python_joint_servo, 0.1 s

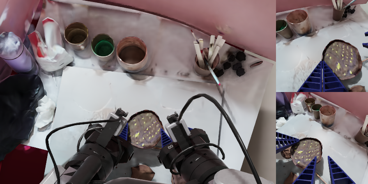R joints -32 -50 77 -114 14 41 -23, 319 -46 117, 58 49 -65, 64 -77 0, 28. L joints 15 12 -31 -108 -9 34 80, 316 62 85, 70 -30 -65, -40 -92 0, 4. Camera 127 0 1230, 24 4 -97, 15 -99 0
right.servo_j([-0.557, -0.867, 1.351, -1.997, 0.248, 0.715, -0.397])
right.gripper.move(0.028)
left.servo_j([0.255, 0.206, -0.539, -1.877, -0.162, 0.587, 1.392])
left.gripper.move(0.004)

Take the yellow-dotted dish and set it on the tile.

left.servo_j([0.245, 0.218, -0.552, -1.879, -0.175, 0.591, 1.372])
left.gripper.move(0.000)
